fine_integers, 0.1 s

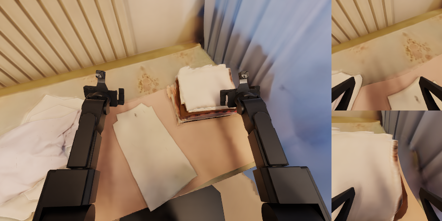R 614 -270 200, 84 -8 -54, 1 -98 17, 99. L 617 272 215, 86 9 -50, 1 -99 -16, 99. Base. Camera 218 26 710, 51 0 -86, -1 -100 -1
61383,-26997,19968,26328,1417,14195,9926,61709,27195,21457,-26059,1038,-14841,9893,0,0,0

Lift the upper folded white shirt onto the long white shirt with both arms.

61388,-26995,19976,26324,1418,14204,9924,61708,27195,21457,-26059,1038,-14841,9893,1003,189,-69
